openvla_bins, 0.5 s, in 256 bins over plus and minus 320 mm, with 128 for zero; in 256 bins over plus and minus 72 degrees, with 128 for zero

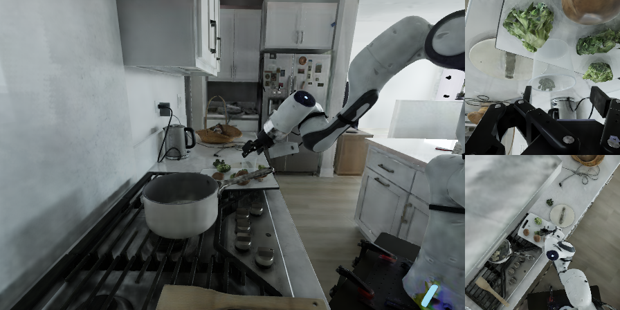R 79 -3 954, -42 50 75, -82 15 -56, 76. Camera 421, 2 -95 -30

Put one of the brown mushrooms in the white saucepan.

118 129 111 103 129 106 221
